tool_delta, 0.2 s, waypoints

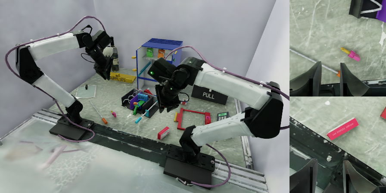R 83 432 523, -14 82 56, 98 3 20, 25. L -212 413 781, 27 86 43, 91 -8 -41, 18. Camera 627, 0 58 82, 100 0 0

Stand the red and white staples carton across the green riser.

R502505504497503500499 L500500500500500500501
